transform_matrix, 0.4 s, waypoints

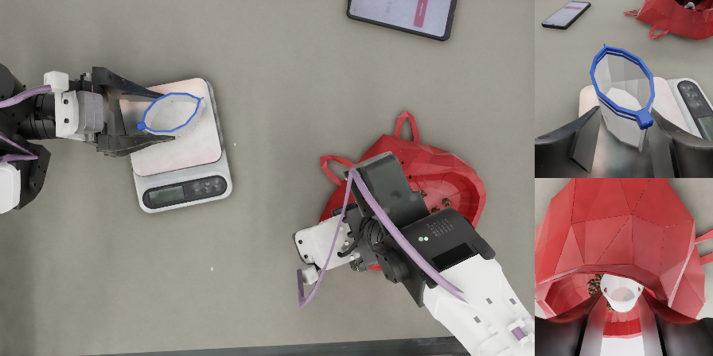R 268 -237 32, 4 -7 -100, 93 36 1, 34. L 397 86 57, 6 -100 -3, -100 -6 0, 49. Camera 302 0 706, 2 -9 -100, 2 -100 9
right matrix: -0.361 0.932 0.038 0.268 0.929 0.363 -0.070 -0.237 -0.079 0.010 -0.997 0.032; gripper: 0.034
left matrix: 0.005 -0.998 0.056 0.397 -0.031 -0.057 -0.998 0.086 1.000 0.003 -0.031 0.057; gripper: 0.049

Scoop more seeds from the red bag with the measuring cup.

right matrix: -0.372 0.928 0.000 0.254 0.928 0.372 -0.019 -0.223 -0.017 -0.007 -1.000 0.032; gripper: 0.024
left matrix: 0.006 -0.998 0.057 0.397 -0.031 -0.057 -0.998 0.086 1.000 0.004 -0.031 0.057; gripper: 0.045
